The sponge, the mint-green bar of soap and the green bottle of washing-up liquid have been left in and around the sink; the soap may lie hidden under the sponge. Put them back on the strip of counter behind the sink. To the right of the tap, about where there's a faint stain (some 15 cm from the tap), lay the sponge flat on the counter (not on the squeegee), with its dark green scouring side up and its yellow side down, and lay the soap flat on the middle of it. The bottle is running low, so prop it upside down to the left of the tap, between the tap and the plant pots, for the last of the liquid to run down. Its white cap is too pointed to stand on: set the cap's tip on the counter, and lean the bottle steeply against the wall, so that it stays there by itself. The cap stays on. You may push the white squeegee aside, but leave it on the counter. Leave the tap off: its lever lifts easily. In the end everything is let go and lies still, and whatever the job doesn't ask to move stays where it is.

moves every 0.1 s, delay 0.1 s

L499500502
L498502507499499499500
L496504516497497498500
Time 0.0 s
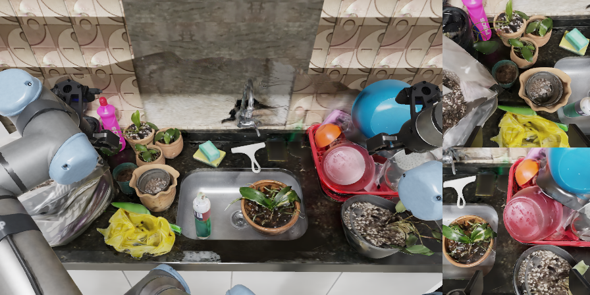C545 R604638385498589546600501502088 L423640390503589546600498496087

L495508528495495497500
L494512541494492497500
L495519555492490497500
L499526569491488497500
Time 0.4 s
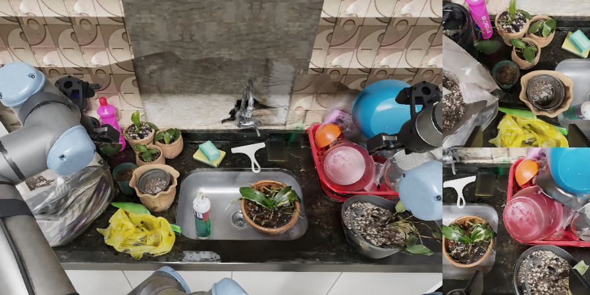C545 R604638385498589546600501502088 L422642395503590543600496500087

L506536583490486497500
L517546595490485498500
L529557604491483499500
L544569610492482500500
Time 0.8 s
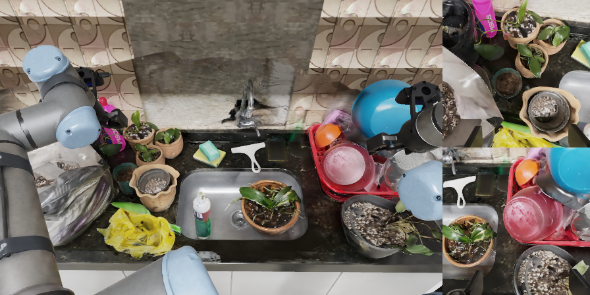C545 R604638385498589546600501502088 L422650414502594535599494512087

L539556585494486501500
L552565585495486502500
L565573584496485502500
L554560566497488502500
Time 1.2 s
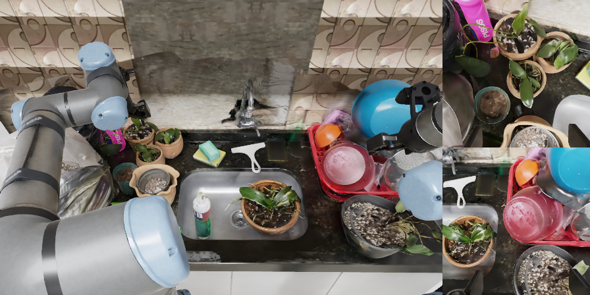C545 R604638385498589546600501502088 L431664437497596529597495525087

L568571568498487503500
L580580565499486503500
L566565550500489503500
L577575549501489503500
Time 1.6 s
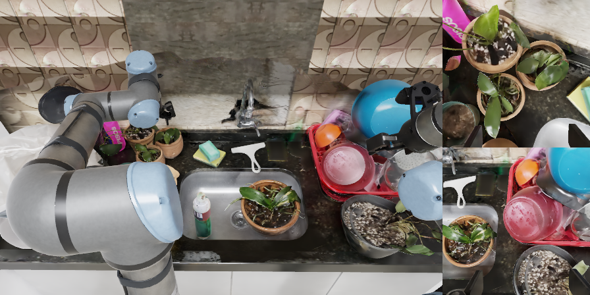C545 R604638385498589546600501502088 L446681454492596526593498536087

L584580544502488503500
L592586540503488504500
L574569529503491503500
L572567522503491503500
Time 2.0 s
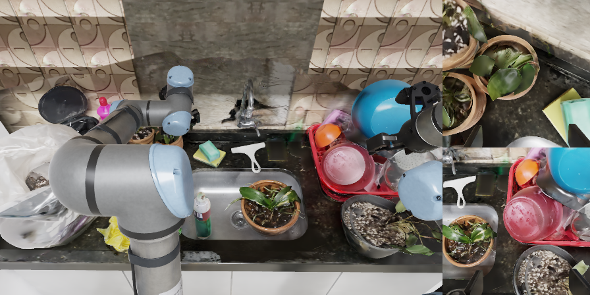C545 R604638385498589546600501502088 L465700466487596526589500545087

L566561516503492502500
L560555512503493502500
L548544508503495501500
L533530505502497501500
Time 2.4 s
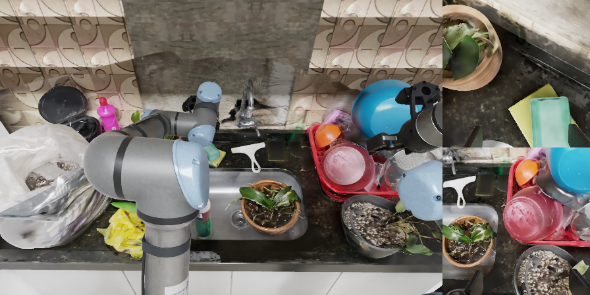C545 R604638385498589546600501502088 L481715470483595528586500551087

L520518503
L510510501
L505505501
L503502501
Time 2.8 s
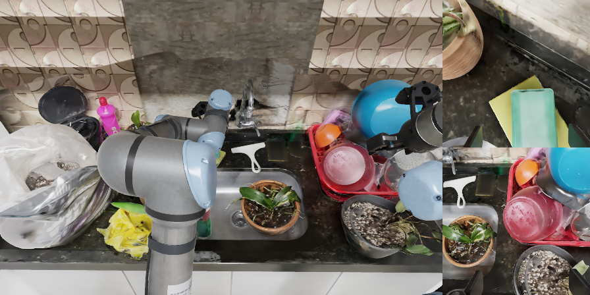C545 R604638385498589546600501502088 L487720471482594528585500553087

hold
hold
hold
hold
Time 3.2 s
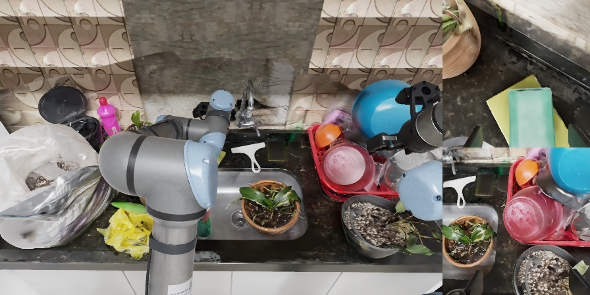C545 R604638385498589546600501502088 L488721472482594529585500553087

hold
L501505502500499500486
L503509505500499500486
L505513507500499500486
L505513507
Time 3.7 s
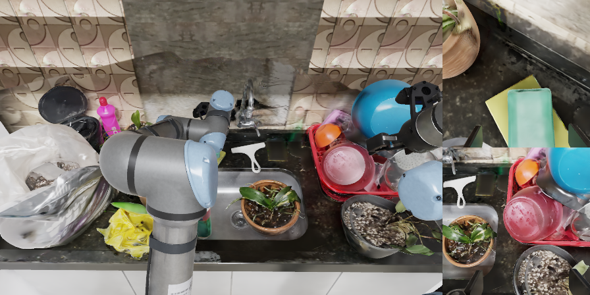C545 R604638385498589546600501502088 L488722472482594529585500553082

L504514506
L503515504
L502515502
L501513501
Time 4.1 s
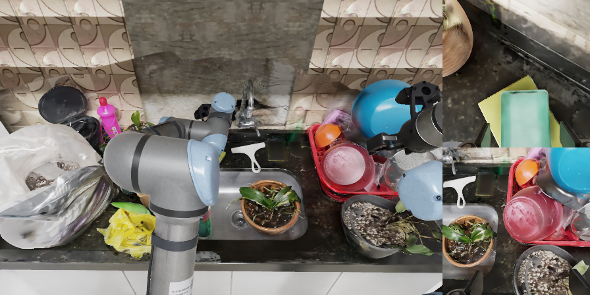C545 R604638385498589546600501502088 L489725474482594528584500554073

L501513500
L500513499
L500513499
L500512499
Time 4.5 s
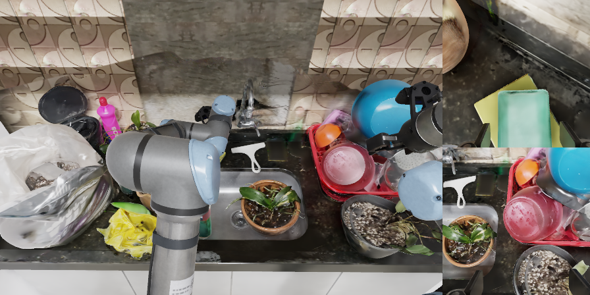C545 R604638385498589546600501502088 L489728474482594529584500554073

L500511499
L500508499
L500506499
L500504499
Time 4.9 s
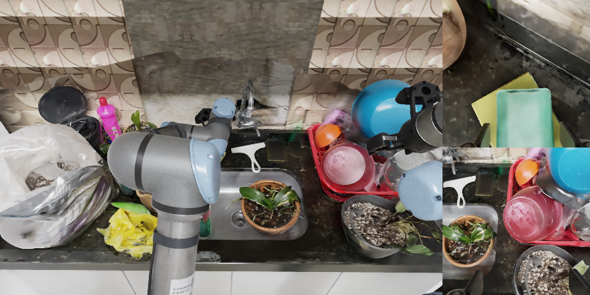C545 R604638385498589546600501502088 L489730474482594529584500554073

L500503499
hold
L500501500500500500460
L500500500500500500460
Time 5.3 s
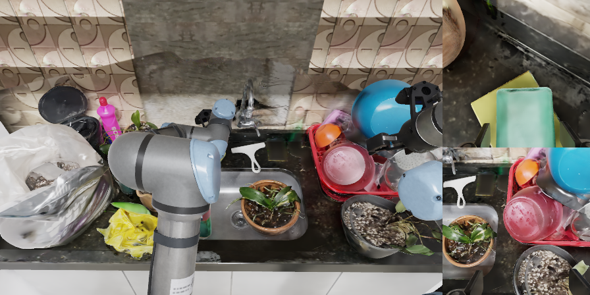C545 R604638385498589546600501502088 L489731474482594529584500554073

L500499500500500500460
hold
L500499500500500500460
L500499500500500500460
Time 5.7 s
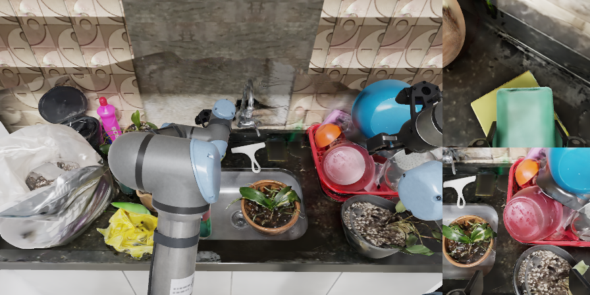C545 R604638385498589546600501502088 L489731474482594529584500554057

L500499500500500500460
L500499500500500500460
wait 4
L500493501500501500490
L500487501500502500490
L500487501
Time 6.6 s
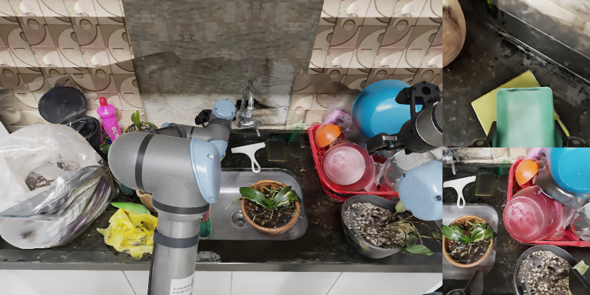C545 R604638385498589546600501502088 L489731473482594528585501553057

L500487501500504500490
L500488501500505500490
L499491501500504500490
L499494501
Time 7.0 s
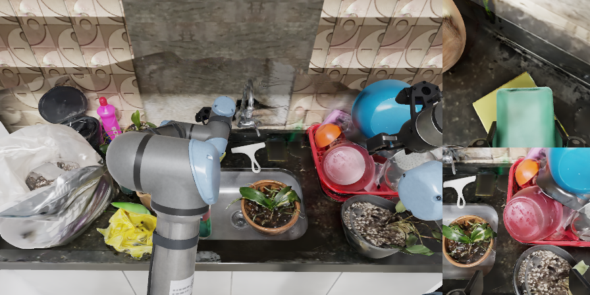C545 R604638385498589546600501502088 L490728474482594529586501551057

L499496500
L499498500
hold
hold
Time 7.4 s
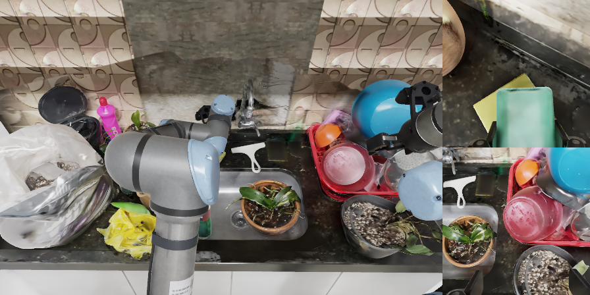C545 R604638385498589546600501502088 L490727474483594529587501549057

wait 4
L501501500500501500490
L503501499499504500490
L506501498498509500490
L510502497497514500490
L515502496496520499490
